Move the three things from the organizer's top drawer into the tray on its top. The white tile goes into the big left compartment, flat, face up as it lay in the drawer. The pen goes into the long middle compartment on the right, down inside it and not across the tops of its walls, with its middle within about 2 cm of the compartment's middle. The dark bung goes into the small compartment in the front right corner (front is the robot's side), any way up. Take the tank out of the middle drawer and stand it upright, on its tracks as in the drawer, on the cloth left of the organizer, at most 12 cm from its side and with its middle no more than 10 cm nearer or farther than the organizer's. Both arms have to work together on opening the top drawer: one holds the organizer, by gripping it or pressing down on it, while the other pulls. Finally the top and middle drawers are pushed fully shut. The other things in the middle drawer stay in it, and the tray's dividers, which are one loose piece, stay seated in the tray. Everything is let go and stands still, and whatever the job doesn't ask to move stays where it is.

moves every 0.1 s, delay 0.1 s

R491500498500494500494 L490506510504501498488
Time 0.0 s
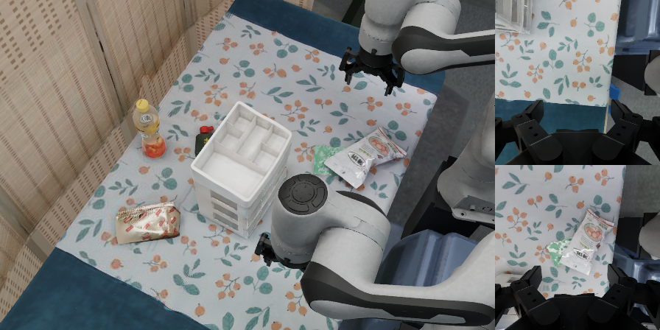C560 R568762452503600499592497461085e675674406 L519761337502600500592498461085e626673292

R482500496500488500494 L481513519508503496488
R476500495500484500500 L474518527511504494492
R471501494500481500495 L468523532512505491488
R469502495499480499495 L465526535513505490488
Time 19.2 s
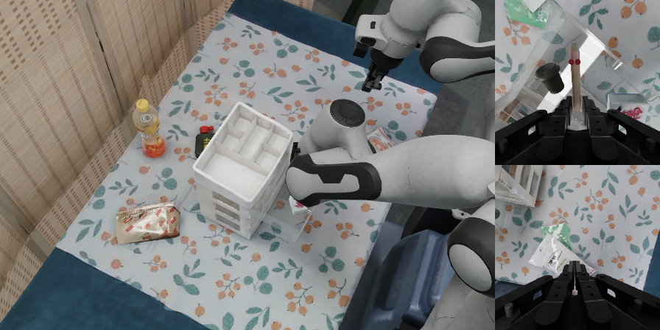C560 R569765455483599504524500597002e690682412 L524794406477597509518513403013e588667320

L500497501500500500489
L501494500500500500489
L501477500500500500489
L502460499
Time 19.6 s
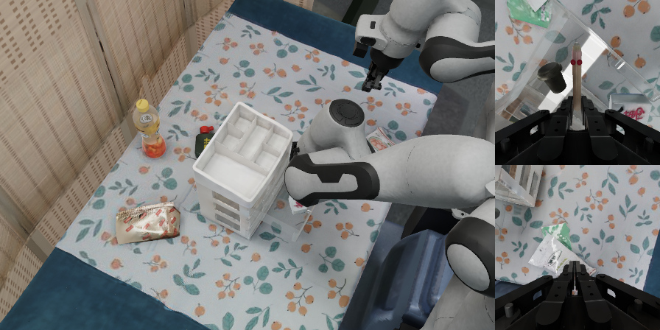C560 R569765455483599504524500597002e690682412 L523794407477597510518515403011e588667320

L502445497
L504435495
L506431493
L507431492
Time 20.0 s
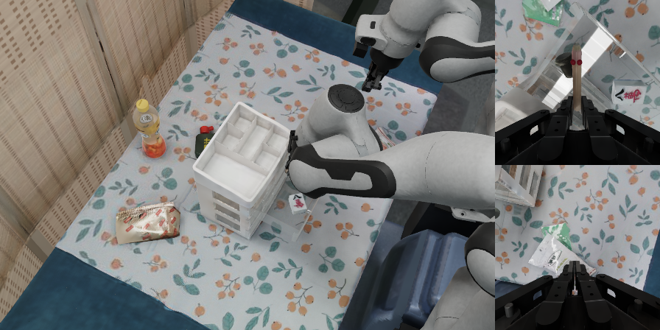C560 R569765455484599504524500597002e690682412 L522782409477597510520515403011e594667317

L508450492
L508469492
L509486492499502498490
L509495493499502497490
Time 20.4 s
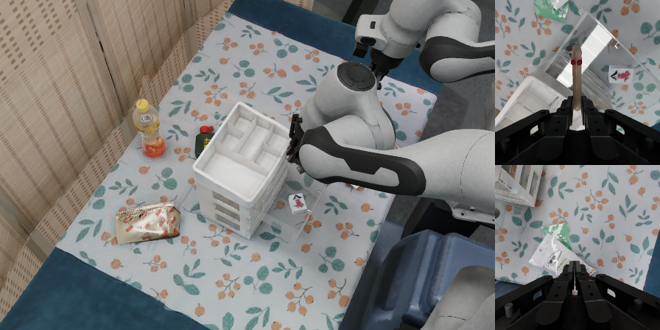C560 R569765455484599504524500597002e690682412 L522768408474596510519515403011e602667312

L509497494499502497490
L507496495
L505496496
L503496497
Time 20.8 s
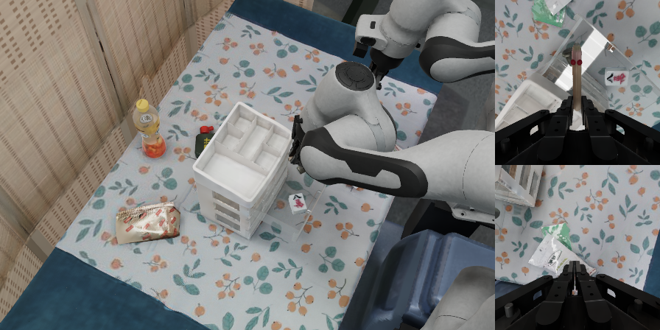C560 R569765455484599504524500597002e690682412 L523768407477597509518514403011e603667311

L502498497
L501500498
L501501498
L500502499
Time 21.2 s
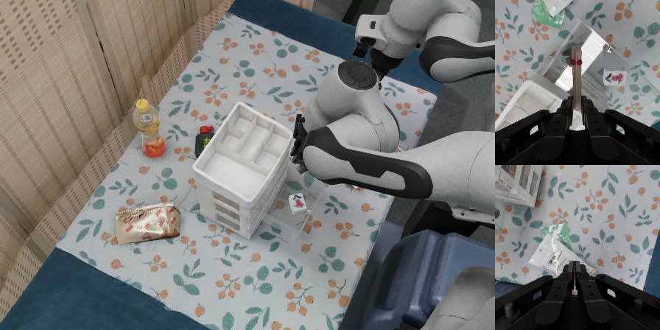C560 R569765455484599504524500597002e690682412 L524767407477597510518514403011e604667310

hold
hold
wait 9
L491498504497493502490
L484496508494485504490
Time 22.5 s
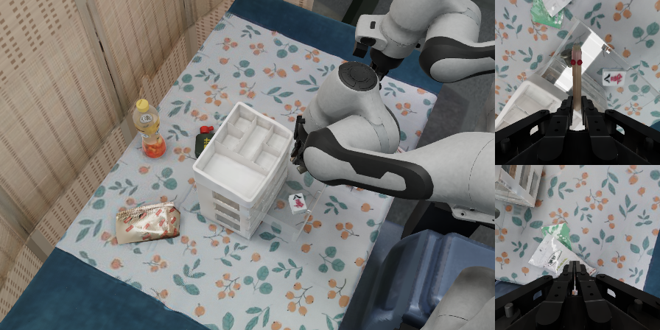C560 R569765455484599504524500597002e690682412 L524767406477597509518514403011e604667311

L476495511491479506490
L472494515490476506490
L469494517489475506490
L467494518489474505490
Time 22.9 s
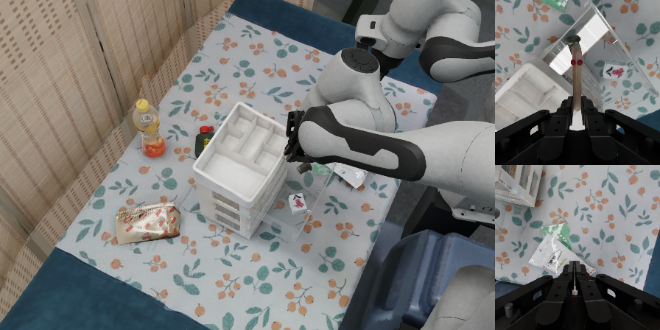C560 R569765455484599504524500597002e690682412 L519765407470595498535509407011e600667315

L466495518489473505490
L466495519490473506490
L466495520490473506490
L466495520490473506490
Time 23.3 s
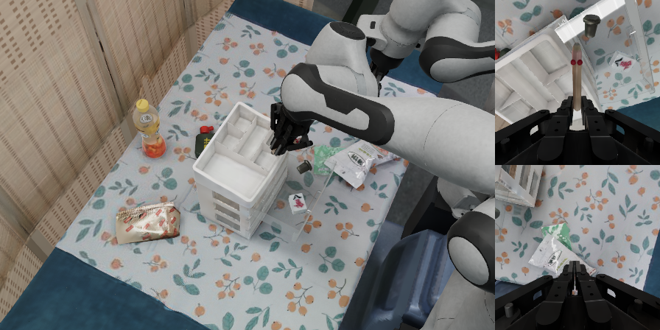C560 R569765455484599504524500597002e690682412 L512763410466592480557503418011e587668322

L466495520490473506490
L466495521490472506490
L467495521490472507490
L466495521489472507490
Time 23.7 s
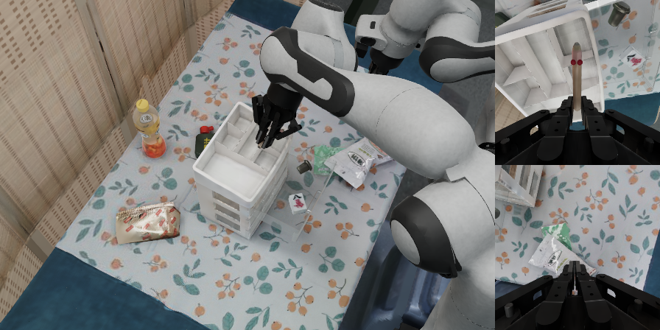C560 R569765455484599504524500597002e690682412 L504761413468587463575500434011e572673331

L473498517492480506490
L480500513495487504490
L487509508497492502490
L491514502497494502490
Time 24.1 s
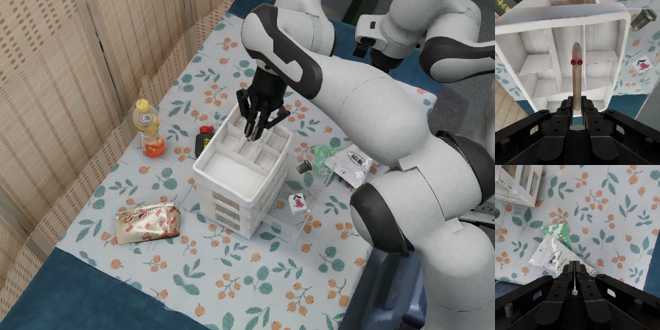C560 R569765455484599504524500597002e690682412 L499762418472584453585499448011e561681340

L492518500497496503490
L493522499497497503490
L493520500498498503490
L493516500499498503490
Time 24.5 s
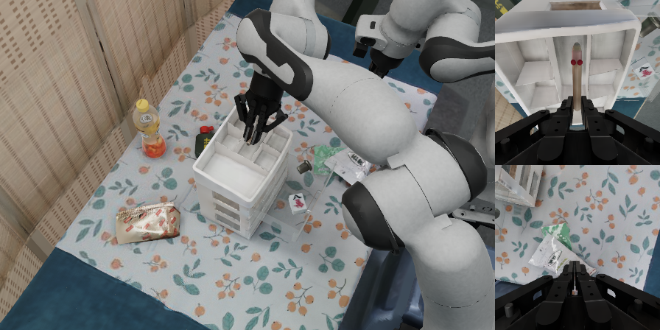C560 R569765455484599504524500597002e690682412 L499767418474583451587498450011e559684342

L492510499499498504490
L492504499499499504490
L493501499499499504490
L493500499499499504490
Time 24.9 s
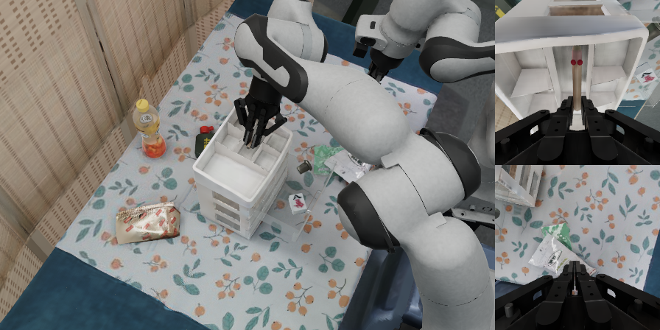C560 R569765455484599504524500597002e690682412 L498770418475583451587497451011e557685343

L493500499499499504514
L493499499499499504509
L494500499499499504508
L496501499
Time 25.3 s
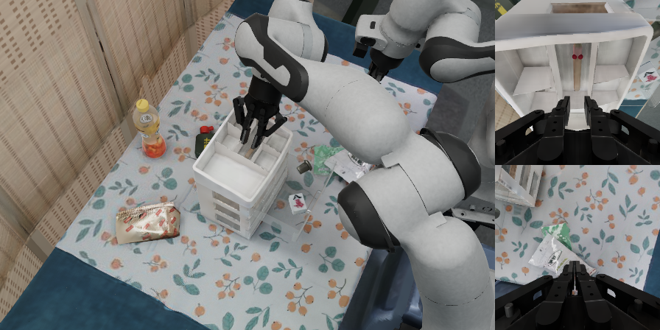C560 R569765455484599504524500597002e690682412 L497770418473582450587499451020e557685343

L498496500
L500491500
L509485497504504498500
L517479494509509497500
